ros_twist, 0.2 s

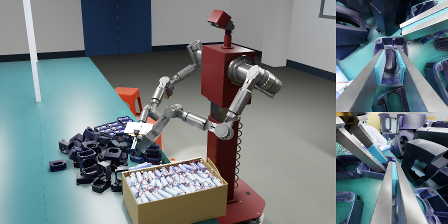R 556 84 45, 47 78 -40, 86 -51 0, 0. L 547 131 31, 43 -37 -82, -66 -75 0, 19. Camera 943 1681 840, -32 -88 -34, -94 34 0

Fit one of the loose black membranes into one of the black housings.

right_twist: {linear: {x: 0.000, y: 0.000, z: 0.000}, angular: {x: 0.00, y: 0.00, z: 0.00}}
right_gripper: {position: 0.000}
left_twist: {linear: {x: 0.000, y: 0.000, z: 0.011}, angular: {x: 0.00, y: 0.00, z: 0.00}}
left_gripper: {position: 0.018}
